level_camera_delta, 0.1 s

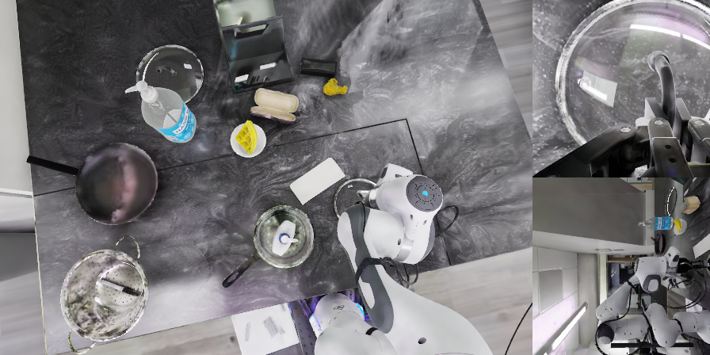R 289 873 49, 0 100 0, -92 0 -39, 10. Camera 935, -2 99 15, 100 2 0

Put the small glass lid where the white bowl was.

R500451500500500500491
